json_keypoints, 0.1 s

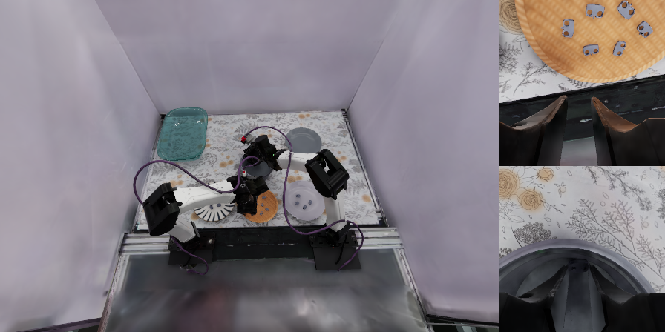R 399 45 52, 53 59 -61, 76 -65 2, 21. L 106 53 70, 16 -12 -98, -14 -99 10, 26. Camera -179 38 941, 51 1 -86, -2 -100 -2
{"right": {"points": [335.4, -25.6, 125.2, 383.4, 58.7, 51.7, 414.2, 32.1, 52.5]}, "left": {"points": [87.1, 67.9, 188.0, 103.2, 30.7, 72.7, 109.6, 76.0, 68.1]}}

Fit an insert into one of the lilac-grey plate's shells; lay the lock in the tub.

{"right": {"points": [327.7, -28.3, 108.6, 375.8, 48.9, 29.6, 391.5, 36.5, 29.6]}, "left": {"points": [90.7, 58.3, 190.0, 112.4, 26.1, 74.2, 113.9, 71.9, 70.9]}}
